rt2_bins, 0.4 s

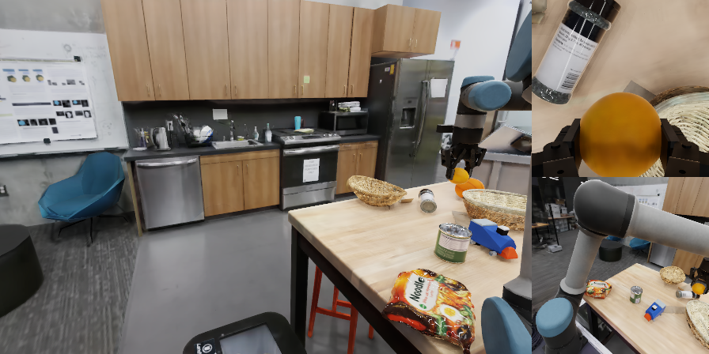R 489 -434 138, -1 0 -100, -42 -91 0, 47. Camera 76 510 399, 84 -45 -30, -48 -88 -2

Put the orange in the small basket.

0 75 106 103 128 128 128 232
